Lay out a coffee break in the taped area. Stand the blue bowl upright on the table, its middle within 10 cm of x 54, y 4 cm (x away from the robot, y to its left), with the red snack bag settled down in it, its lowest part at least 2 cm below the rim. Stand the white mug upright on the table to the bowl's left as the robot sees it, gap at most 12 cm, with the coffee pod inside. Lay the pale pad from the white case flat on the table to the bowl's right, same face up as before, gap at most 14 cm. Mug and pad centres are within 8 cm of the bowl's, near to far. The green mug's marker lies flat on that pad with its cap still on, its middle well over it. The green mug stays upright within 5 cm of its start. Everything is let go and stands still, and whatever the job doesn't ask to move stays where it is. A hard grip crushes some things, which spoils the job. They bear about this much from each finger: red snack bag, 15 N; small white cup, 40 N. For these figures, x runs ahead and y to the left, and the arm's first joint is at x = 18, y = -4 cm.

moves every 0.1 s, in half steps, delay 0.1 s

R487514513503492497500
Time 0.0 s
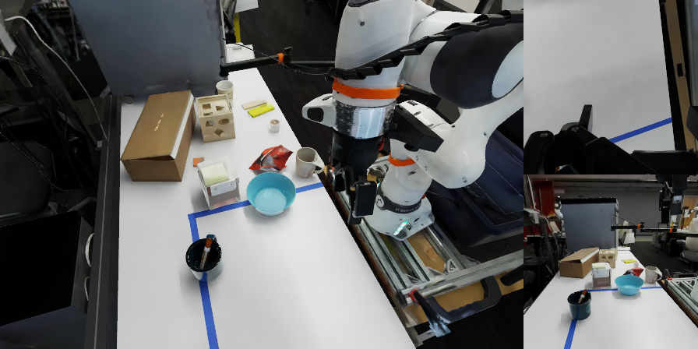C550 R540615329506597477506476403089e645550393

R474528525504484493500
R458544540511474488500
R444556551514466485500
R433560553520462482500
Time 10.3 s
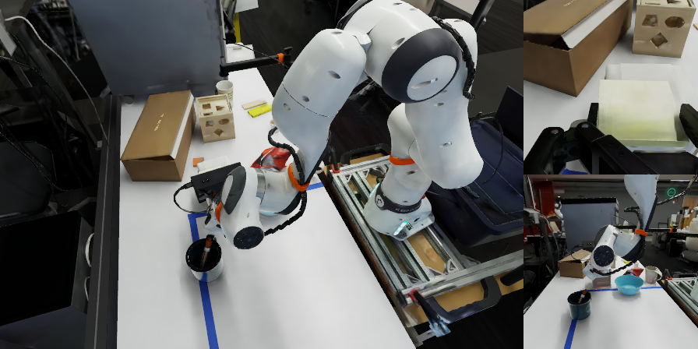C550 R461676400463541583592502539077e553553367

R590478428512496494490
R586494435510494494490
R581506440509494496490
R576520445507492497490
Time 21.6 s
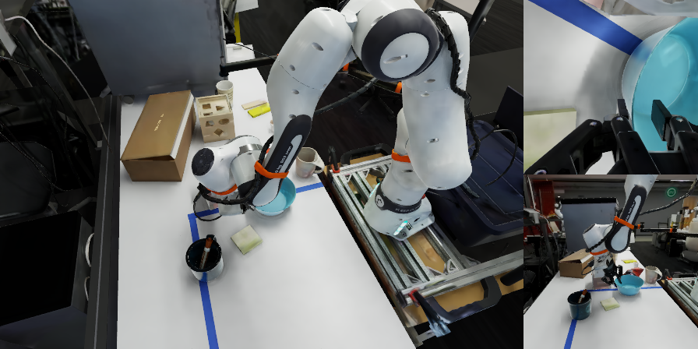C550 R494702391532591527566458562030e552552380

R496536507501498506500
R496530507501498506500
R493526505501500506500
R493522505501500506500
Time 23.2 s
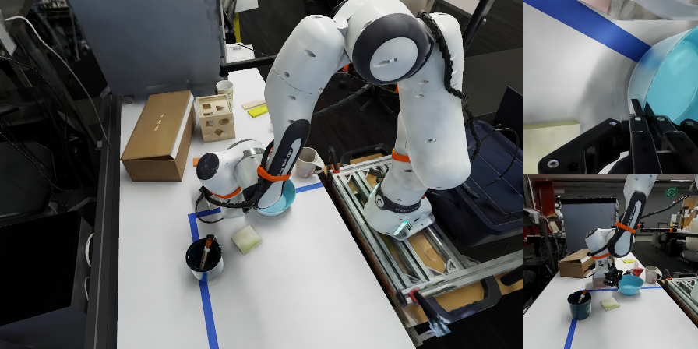C550 R494707392530591528566459563004e550554381

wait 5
R500476500
R500454498
R500434473500506500496
R503420449500512500496
R507424424498516500496
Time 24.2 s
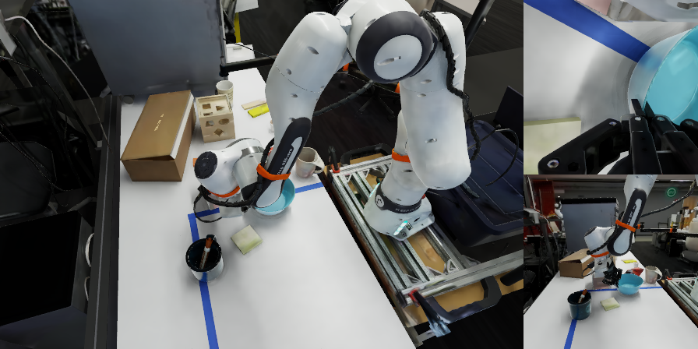C550 R493703391530591528567459562004e551553381

R508434410498518498496
R510450402498520498496
R508462399500522498496
R506470399500524498496
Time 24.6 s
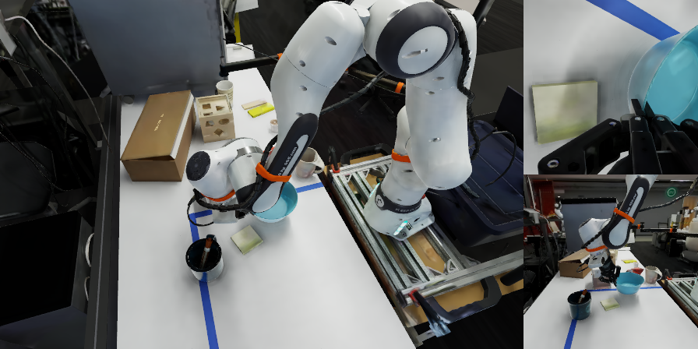C550 R492696379531592525572460556004e555550378

R504474400500524498496
R502480400498526498496
R499484402499526496496
R496490399499526496496
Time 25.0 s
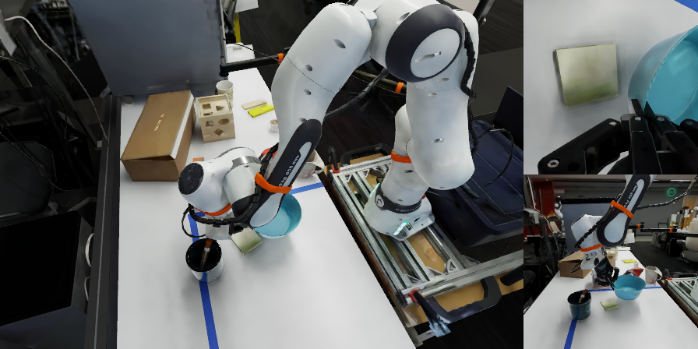C550 R492693364533592522579461548004e555550374

R494496398499526496496
R491502395499526496496
R488506397499526494496
R486508397499524494496
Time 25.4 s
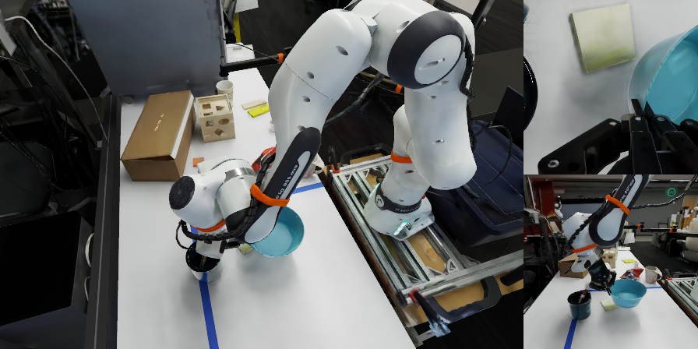C550 R491692350535592517584461538004e553552371

R484512396499524494496
R482516398499522494496
R480520397499522496496
R484516427499516496496
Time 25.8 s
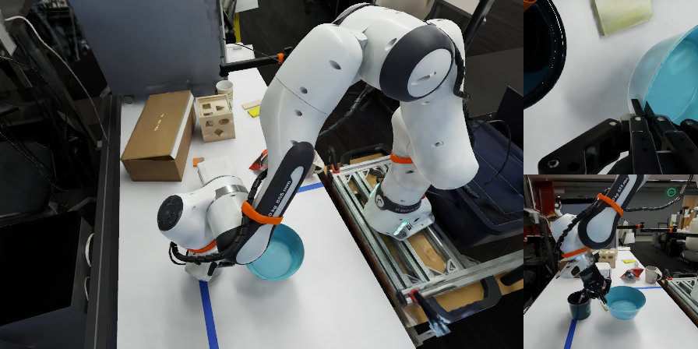C550 R489693336537592513588461528004e549556368

R484522435499514494496
R484524443499512494496
R484526445499512494496
R489520457499508496496
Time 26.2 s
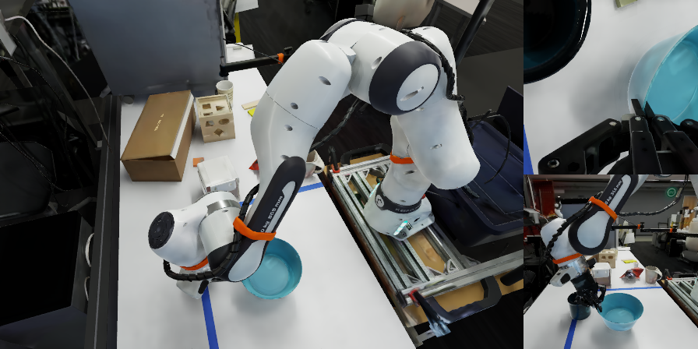C550 R486697328537592511589461523004e545560365

R495524468499506496496
R498524479499506496496
R498526483499506496496
R497522485
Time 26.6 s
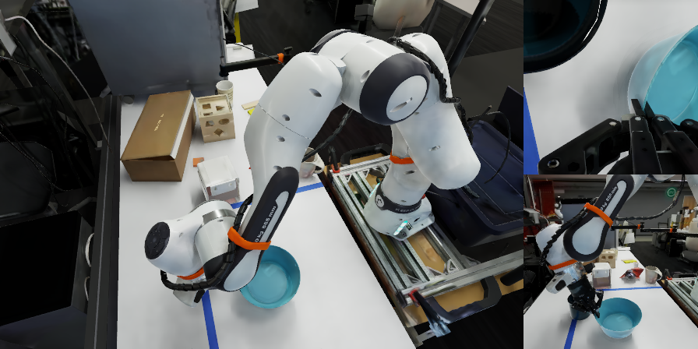C550 R485700324539592510589460521004e542564363

R497522485
R497520485
R497520487
R497522487
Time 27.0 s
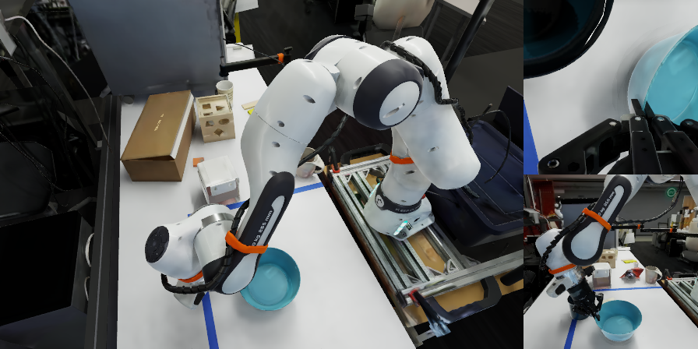C550 R486703324540591510589459520004e540566363

R495520487
R495516487
R492512488
R492508488
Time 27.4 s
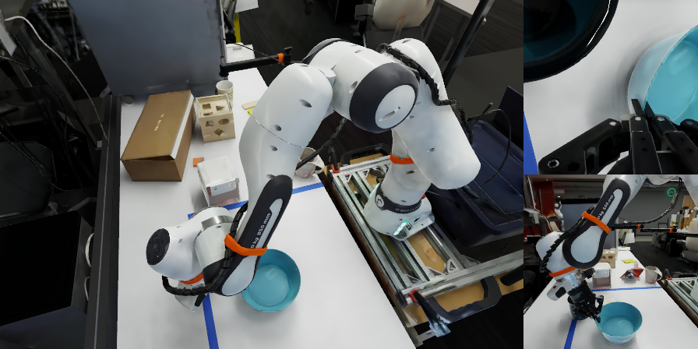C550 R486705324541591510589458519004e539567363

R492506488
R492504488500500502526
R494504488500500502526
R494504490500502502524
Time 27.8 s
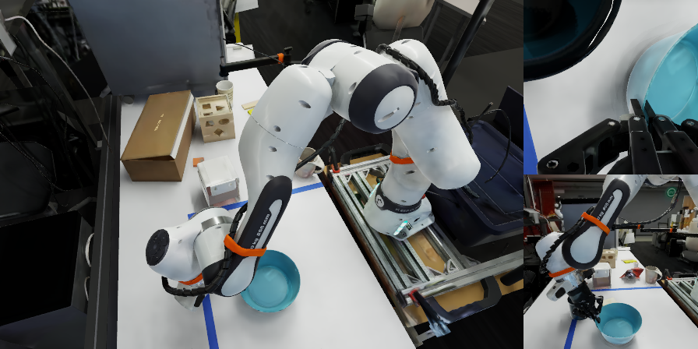C550 R485705323540591510589458520010e539567363

R497504495500502502515
R498504500500502500506
hold
hold
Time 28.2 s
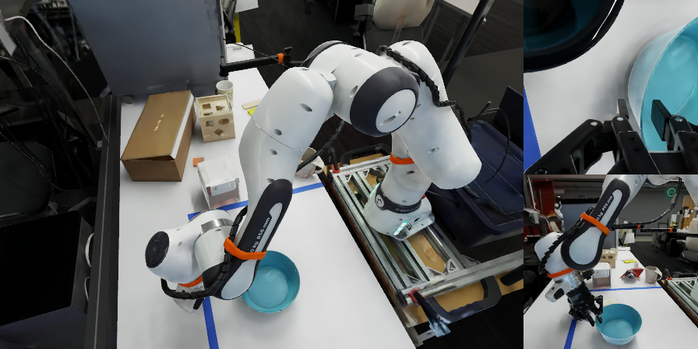C550 R485706322540591509589459519029e539568361

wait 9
R495482497
R486464497
R472436496503504505500
R464410498507508506500
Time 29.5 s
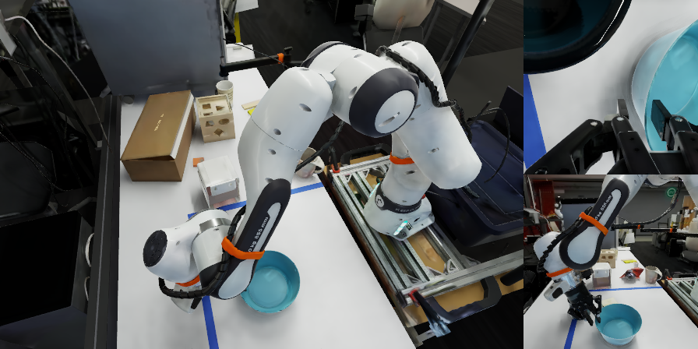C550 R483705322539592509590460518029e539567361

R455400510518516512508
R450402522525524516508
R447418535533528520506
R448436548538530521500
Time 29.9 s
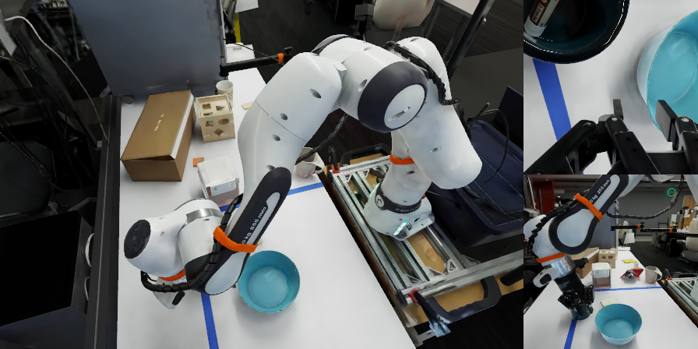C550 R475693321534593510593465508038e541565361

R449450554538530521500
R451460555538532523500
R453462555538532523500
R455464556538534525500
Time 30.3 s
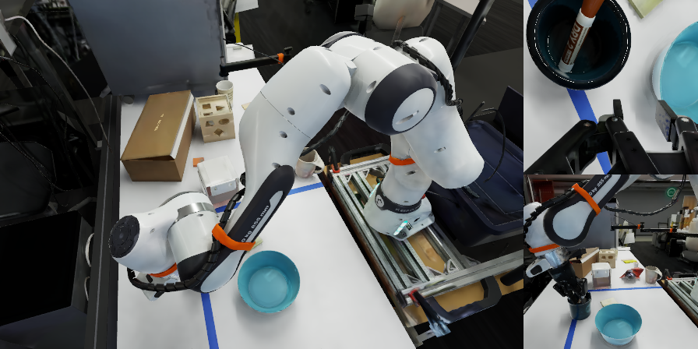C550 R467687327526595519596476489038e543564359

R457464554536530522500
R462468551531526519500
R467472546527522516500
R475478538522516511500
